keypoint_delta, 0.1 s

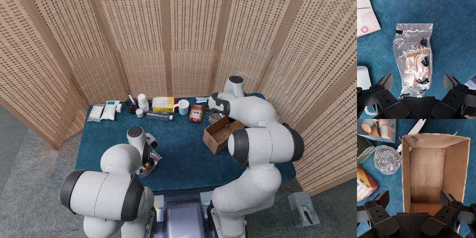R 274 1017 697, 0 100 0, 57 0 -82, 85. L -209 1112 460, 0 100 0, 75 0 -67, 85. Camera 1224, -1 83 56, 100 1 0

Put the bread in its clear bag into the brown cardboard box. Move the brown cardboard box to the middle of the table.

R499502502 L500500500
